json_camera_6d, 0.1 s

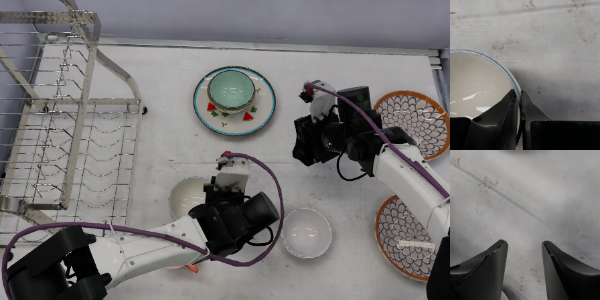R 175 -4 886, -46 -10 88, 84 -38 39, 39. L -14 106 871, -8 -44 90, 99 8 12, 6. Camera 908, 1 -43 -90
{"right": {"position": [0.175, -0.004, 0.886], "rotation": [-0.292, -0.920, -0.260, 0.838, -0.377, 0.395], "gripper": 0.039}, "left": {"position": [-0.014, 0.106, 0.871], "rotation": [0.121, -0.896, -0.428, 0.990, 0.076, 0.121], "gripper": 0.006}}

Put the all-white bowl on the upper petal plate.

{"right": {"position": [0.174, 0.019, 0.867], "rotation": [-0.305, -0.903, -0.303, 0.790, -0.417, 0.449], "gripper": 0.040}, "left": {"position": [-0.014, 0.106, 0.871], "rotation": [0.120, -0.896, -0.428, 0.990, 0.075, 0.120], "gripper": 0.000}}
